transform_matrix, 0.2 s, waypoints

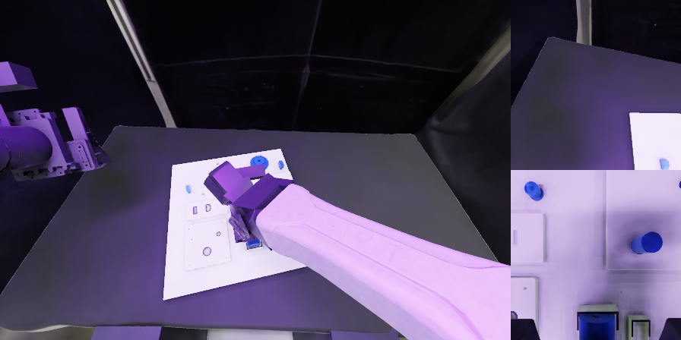R 252 -9 42, 33 7 -94, 21 -98 0, 29. L 338 319 218, 73 15 -66, 21 -98 1, 73. Camera 121 -17 510, 57 0 -82, 1 -100 0
right matrix: 0.920 0.207 0.332 0.252 0.194 -0.978 0.071 -0.009 0.339 -0.001 -0.941 0.042; gripper: 0.029
left matrix: 0.645 0.213 0.734 0.338 0.152 -0.977 0.150 0.319 0.749 0.015 -0.663 0.218; gripper: 0.073

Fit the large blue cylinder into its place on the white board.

right matrix: 0.920 0.207 0.334 0.252 0.194 -0.978 0.071 -0.009 0.341 0.000 -0.940 0.042; gripper: 0.044
left matrix: 0.646 0.213 0.733 0.338 0.153 -0.977 0.149 0.319 0.748 0.016 -0.663 0.218
